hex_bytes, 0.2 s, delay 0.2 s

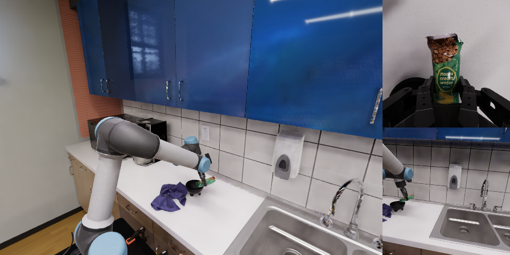R 81 628 999, 29 96 4, 8 1 -100, 36. Camera 751, 0 27 96, 100 0 0

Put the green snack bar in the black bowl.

7CB7BF7C181D8517CAFEC
